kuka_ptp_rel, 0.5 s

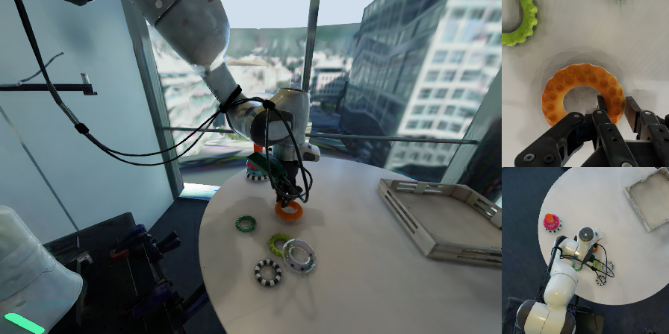R joints -13 30 1 -114 0 144 -1, 600 -122 34, 0 0 -100, 16 99 0, 25. Camera 212 -430 424, 56 68 -47, 77 -64 -1

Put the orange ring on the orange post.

PTP_REL {A1 3.00, A2 -7.66, A3 2.05, A4 3.78, A5 -0.70, A6 -11.43, A7 5.40}
GRIP(0.4)
